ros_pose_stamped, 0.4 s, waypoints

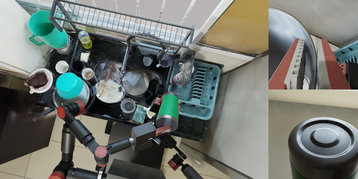R 471 -73 450, 39 -9 92, 12 99 5, 70. L 332 -63 543, 49 -83 -26, -56 -7 -82, 8. Camera 365 88 1422, 12 3 -99, 22 -97 0
right_pose: {position: {x: 0.4708, y: -0.0729, z: 0.4499}, orientation: {x: 0.037, y: 0.200, z: -0.051, w: 0.978}}
right_gripper: {position: 0.0700}
left_pose: {position: {x: 0.3325, y: -0.0627, z: 0.5434}, orientation: {x: 0.409, y: -0.681, z: 0.608, w: 0.004}}
left_gripper: {position: 0.0082}

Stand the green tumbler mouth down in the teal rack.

right_pose: {position: {x: 0.4631, y: -0.0621, z: 0.4482}, orientation: {x: 0.031, y: 0.197, z: -0.047, w: 0.979}}
left_pose: {position: {x: 0.3303, y: -0.0630, z: 0.5482}, orientation: {x: 0.417, y: -0.676, z: 0.608, w: 0.001}}
left_gripper: {position: 0.0000}
